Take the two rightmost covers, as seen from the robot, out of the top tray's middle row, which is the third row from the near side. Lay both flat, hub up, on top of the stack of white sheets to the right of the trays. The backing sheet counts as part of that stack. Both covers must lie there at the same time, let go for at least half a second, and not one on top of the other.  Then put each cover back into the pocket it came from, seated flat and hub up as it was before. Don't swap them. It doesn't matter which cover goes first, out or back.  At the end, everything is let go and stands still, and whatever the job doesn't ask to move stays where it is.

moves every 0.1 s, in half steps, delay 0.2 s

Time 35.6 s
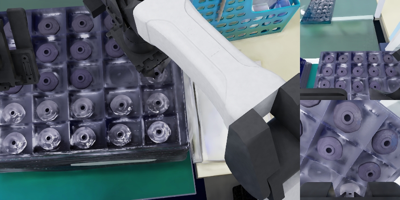C573 R505666318500599510581494559013 L448629312491564576600503509072

R488500502
R488500502
R489500502
R489498502
R491498505
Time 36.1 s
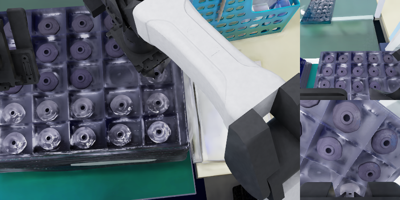C573 R505666318501599511581493558013 L448629312491564576600503509072

R491500505
R495500503
R497500504
hold
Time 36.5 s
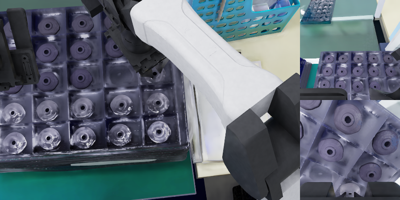C573 R505666318501599511582493558013 L448629312491564576600503509072

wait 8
R498498502500498500514
R498498502500500500514
R498496502500500500514
R502494498
R507476497504500501500
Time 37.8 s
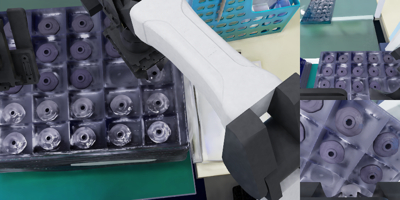C573 R504667318499599512582494558028 L448629312491564576600503509072

R507456495508498503500
R507428495515498509500
R507400495522498514500
R531406483518502511500
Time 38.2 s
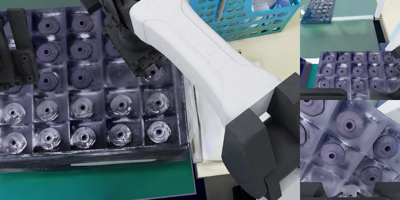C573 R503666319498599513582494557027 L448629312491564576600503509072

R554430466509506506500
R581464451498512500500
R596490445491516494500
R596494449489518494500
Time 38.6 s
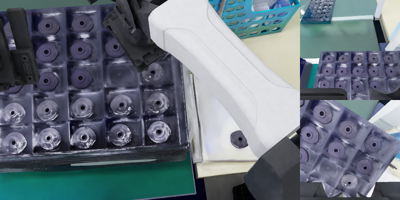C573 R504656318491597522582495556027 L448629312491564576600503509072

R591486450492518497500
R586480447494518499500
R591480442494518499500
R568480455496514499500
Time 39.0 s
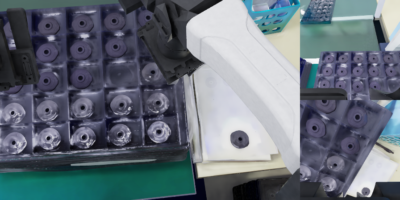C573 R518658312495598517587496549027 L448629312491564576600503509072

R568484455494514499500
R573488451492514499500
R587492437490516498500
R572488447492512497500
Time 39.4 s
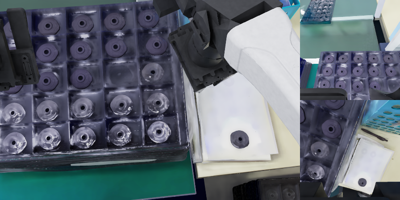C573 R528657307495599515591498541027 L448629312491564576600503509072

R569500449492510497500
R567516448490510496500
R577534440488512496500
R560520453490510496500
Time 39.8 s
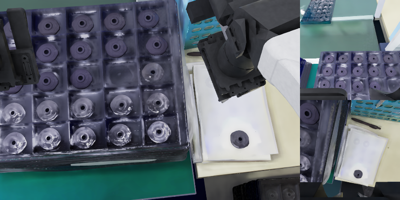C573 R538658302496599513594499533027 L448629312491564576600503509072

R542530466494508497500
R530544477496510499500
R531566471494512499500
R526548476494510497500
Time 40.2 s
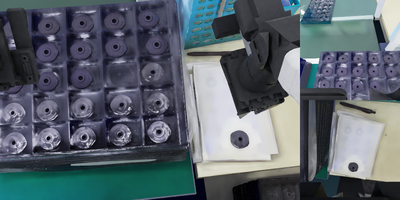C573 R547665297498600508597500526027 L448629312491564576600503509072

R518550487498508498500
R511560494500508498500
R512574488496508497500
R513564484494508497500
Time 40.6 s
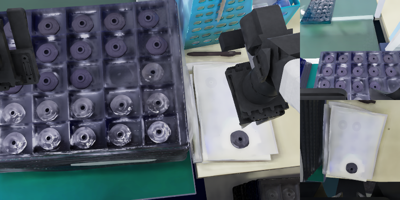C573 R550674295498600506598501522027 L448629312491564576600503509072

R511550492498506498500
R509538495
R509536493
R508532487
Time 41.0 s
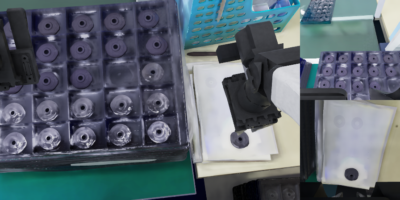C573 R550684294498600505598501520027 L448629312491564576600503509072

R508526487496504497500
R509520485496504497500
R511518484494504497500
R511518482494504497500
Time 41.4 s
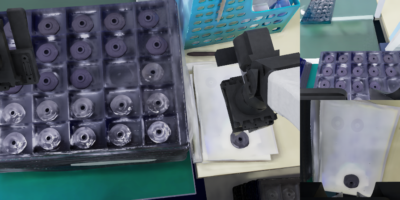C573 R550690294498600506598501520027 L448629312491564576600503509072

R511518480492504497500
R510514479492502497500
R510508479492502497500
R510504479494502497500
